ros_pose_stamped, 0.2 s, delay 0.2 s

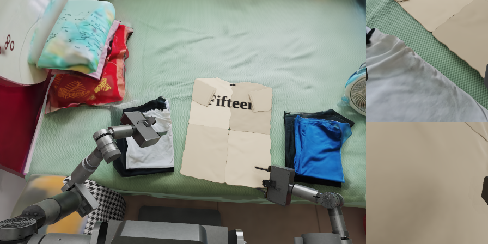R 334 -346 42, 39 68 -62, 88 -6 48, 80. L 500 98 180, 47 -53 -70, -75 -66 0, 80. Camera 42 -40 1194, 43 3 -90, 6 -100 -1
right_pose: {position: {x: 0.3335, y: -0.3464, z: 0.0416}, orientation: {x: -0.590, y: -0.679, z: -0.429, w: 0.087}}
right_gripper: {position: 0.0795}
left_pose: {position: {x: 0.4999, y: 0.0980, z: 0.1801}, orientation: {x: 0.841, y: -0.380, z: 0.351, w: 0.159}}
left_gripper: {position: 0.0800}

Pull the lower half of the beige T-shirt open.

right_pose: {position: {x: 0.3172, y: -0.3447, z: 0.0286}, orientation: {x: -0.612, y: -0.671, z: -0.400, w: 0.125}}
right_gripper: {position: 0.0790}
left_pose: {position: {x: 0.5001, y: 0.0981, z: 0.1801}, orientation: {x: 0.841, y: -0.380, z: 0.351, w: 0.159}}
